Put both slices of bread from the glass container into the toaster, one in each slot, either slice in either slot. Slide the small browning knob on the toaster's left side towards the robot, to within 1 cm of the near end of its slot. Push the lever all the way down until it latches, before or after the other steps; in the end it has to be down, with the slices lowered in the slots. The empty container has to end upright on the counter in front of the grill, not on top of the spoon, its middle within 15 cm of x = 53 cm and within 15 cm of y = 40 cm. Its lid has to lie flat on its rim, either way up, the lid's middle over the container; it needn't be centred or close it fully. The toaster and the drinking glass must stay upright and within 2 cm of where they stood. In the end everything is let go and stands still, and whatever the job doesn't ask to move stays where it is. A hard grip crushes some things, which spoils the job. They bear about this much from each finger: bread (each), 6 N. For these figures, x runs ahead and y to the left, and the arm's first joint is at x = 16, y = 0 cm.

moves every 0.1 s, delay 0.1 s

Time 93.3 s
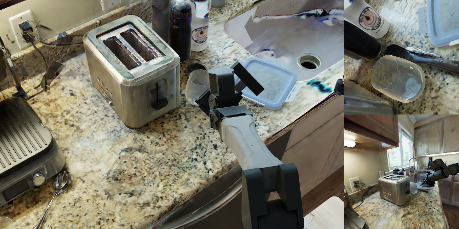C550 R523728453503555584566562458020

R521474508507526518506
R521476509506526518500
R522477511506526518500
R525479515507526518500
R528480520508526518500
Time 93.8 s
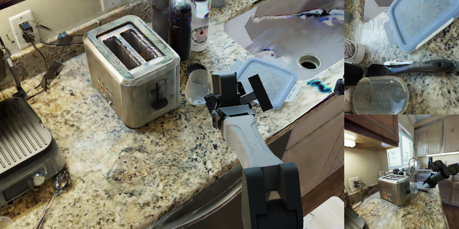C550 R530731453517561578538569438026

R530481523508526518500
R531483525509526518500
R529486526509525518500
R528488527509525517500
R525488527509524516500
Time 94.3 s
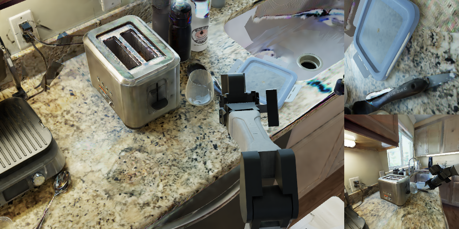C550 R542740458528568567503570428026

R522485526510521514500
R519481524511518512500
R514474521511513508500
R513472521511511507500
R512472521510510506500
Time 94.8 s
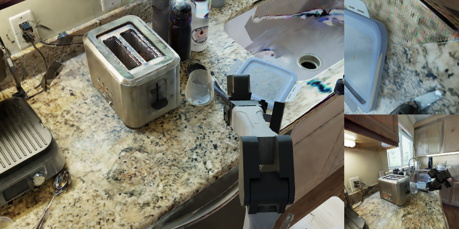C550 R547747461532573560480568429026

R512474520510510506500
R511475519509509505500
R510474519509508504500
R511473520510507504500
R511473519510507504500
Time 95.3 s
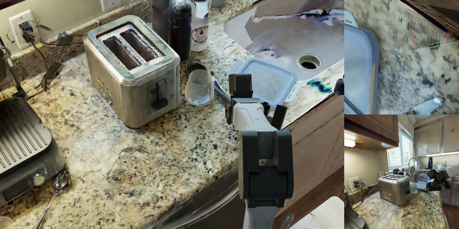C550 R550749463534575557470566431026

R510473518510507503500
R507471518510505502500
R506469517510503501500
R505468517510502500500
R505467516510502500500
